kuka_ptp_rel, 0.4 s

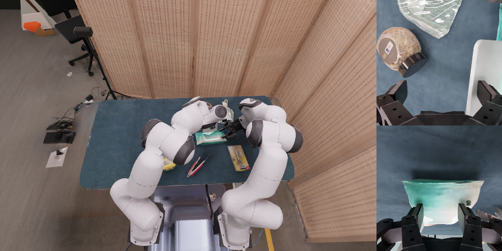R joints -16 38 5 -109 45 112 -12, 538 -206 52, -18 75 -64, -97 -24 -1, 44. L joints -40 31 8 -109 37 155 -34, 606 -103 120, 44 9 -89, -87 -22 -45, 85. Camera -147 33 1242, 53 0 -85, 4 -100 2

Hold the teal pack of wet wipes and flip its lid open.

R: GRIP(43.7)
L: PTP_REL {A1 -0.03, A2 0.10, A3 -0.01, A4 0.08, A5 0.34, A6 -0.12, A7 -0.77}
